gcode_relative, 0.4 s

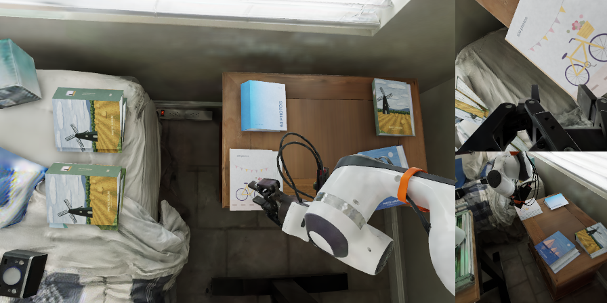R 440 182 74, 39 53 -76, -76 -29 -59, 46. Camera 427 323 876, 15 -9 -98, -5 -100 8

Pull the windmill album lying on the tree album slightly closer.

G91 G1 X1.8 Y116.0 Z9.3 A-1.9 B-10.1 C16.4 S45.8
